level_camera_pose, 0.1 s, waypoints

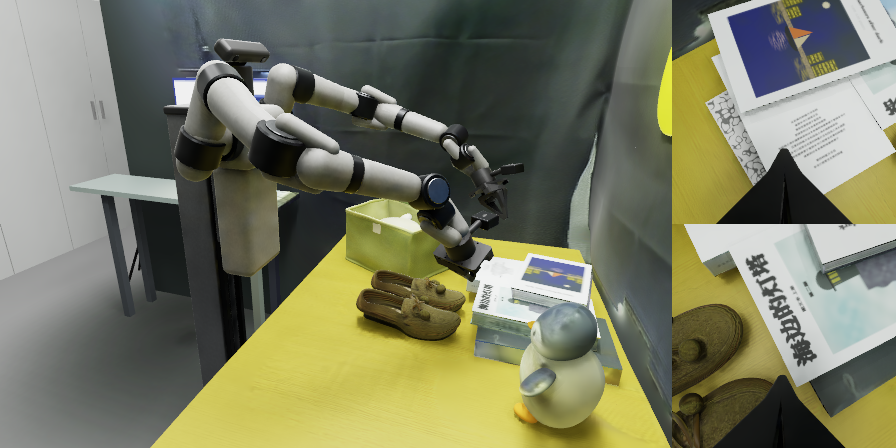R 292 417 813, 43 83 34, 62 0 -78, 0. L 447 363 1063, 39 75 -54, -80 -1 -60, 0. Base. Camera 567, 0 34 94, 100 0 0
R573604453543583534562500422000 L612591516539575446420499440000 B500500500

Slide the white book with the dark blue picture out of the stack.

L612591516539574445419499441000 B510502500
